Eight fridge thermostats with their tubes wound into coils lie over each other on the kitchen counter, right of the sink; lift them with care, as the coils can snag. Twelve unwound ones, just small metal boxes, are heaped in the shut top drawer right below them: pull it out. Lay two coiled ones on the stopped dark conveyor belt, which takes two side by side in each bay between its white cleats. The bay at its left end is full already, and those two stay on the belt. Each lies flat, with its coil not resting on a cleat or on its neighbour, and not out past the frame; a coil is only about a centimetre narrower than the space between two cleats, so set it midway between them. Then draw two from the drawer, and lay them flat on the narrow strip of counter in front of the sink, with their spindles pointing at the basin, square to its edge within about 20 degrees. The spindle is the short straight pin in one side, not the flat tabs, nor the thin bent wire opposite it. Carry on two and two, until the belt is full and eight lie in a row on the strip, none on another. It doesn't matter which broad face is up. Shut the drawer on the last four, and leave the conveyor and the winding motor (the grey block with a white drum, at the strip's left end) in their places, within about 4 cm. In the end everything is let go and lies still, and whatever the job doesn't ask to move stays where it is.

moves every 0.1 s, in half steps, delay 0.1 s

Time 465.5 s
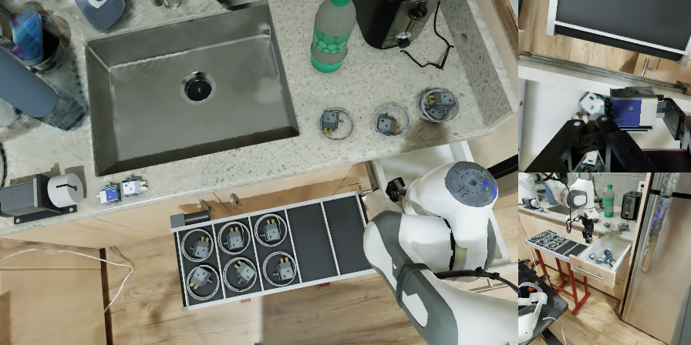C575 R563718281500600501454499589051e559581187

R335446507497448501490
R339446511497446501490
R340444516497446501490
R340444520497446501490
R336446523497446501490
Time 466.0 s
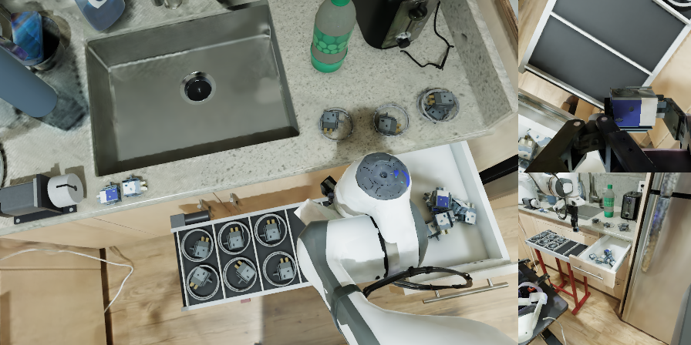C575 R530709282500600501428499569051e551579184

R335446525496446498490
R335448527496446498490
R331452530496446500490
R330458533496446500490
R328466537496446500490
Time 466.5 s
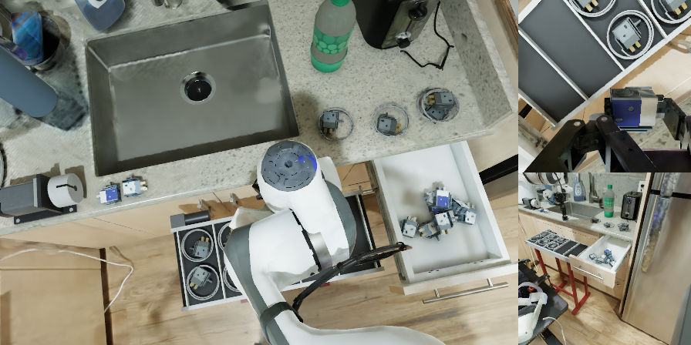C575 R499698283501600502410500543051e543580184

R325470542495446502490
R322482550495444502490
R320492555495444502490
R319512566495444502490
R318528574493446501490
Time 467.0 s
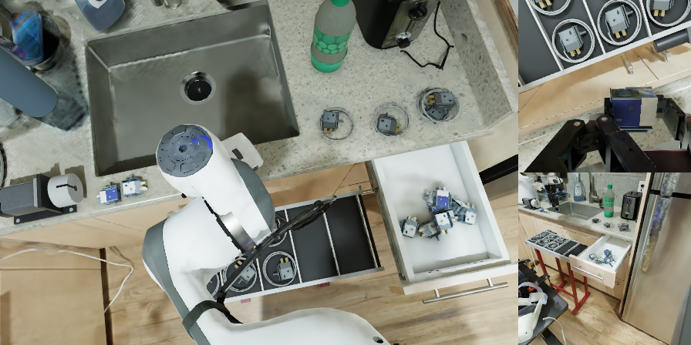C575 R471692287501600503401501514051e534587191

R329542579493448501490
R339550581495452502490
R370564571495462502490
R394572560494472504490
R428576544494482504490
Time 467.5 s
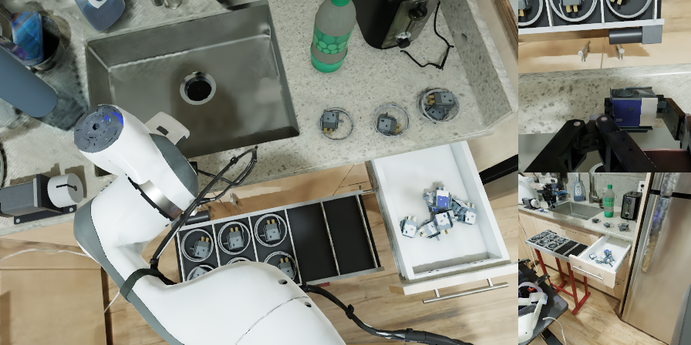C575 R444697295502600502401502486051e520608203

R449574530496488505490
R464564521497492503490
R472552514497494503490
R478532510
R483520508
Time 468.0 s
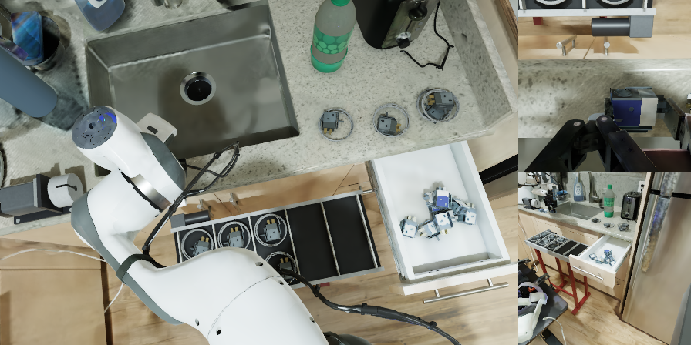C575 R436709299501600501402501482051e513623207

R489510506
R491508505
R494508504
R495510502
R493508506
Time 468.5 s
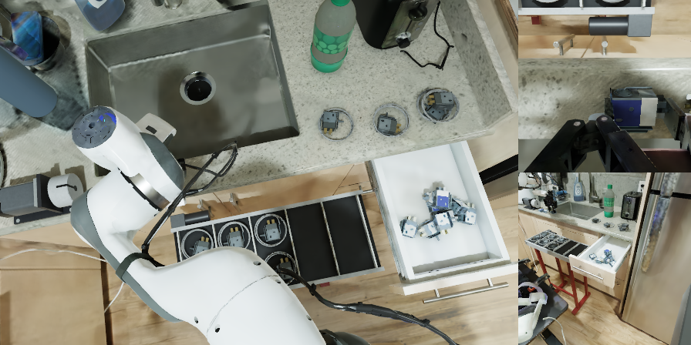C575 R436710299501600500402501480051e512626207

R492502507
R492494507
R496492505
R497492501
R498494499
